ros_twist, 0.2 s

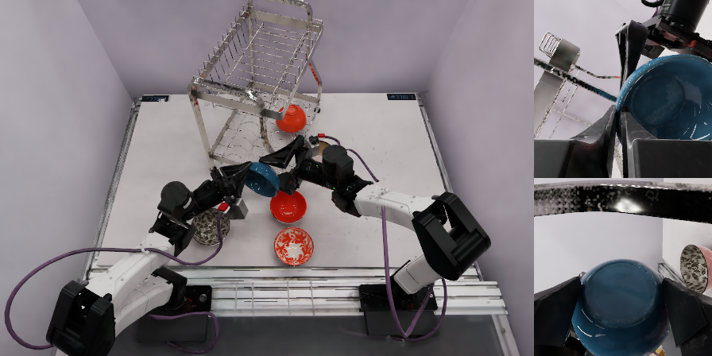R 290 43 232, 46 88 -15, -9 -13 -99, 85. L 263 90 282, 46 -88 13, -44 -35 -83, 7. Camera -177 25 969, 51 2 -86, 0 -100 -3

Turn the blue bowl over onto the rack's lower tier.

right_twist: {linear: {x: 0.000, y: 0.000, z: 0.000}, angular: {x: 0.00, y: 0.00, z: 0.00}}
right_gripper: {position: 0.085}
left_twist: {linear: {x: 0.000, y: 0.000, z: -0.002}, angular: {x: 0.01, y: 0.01, z: 0.00}}
left_gripper: {position: 0.000}
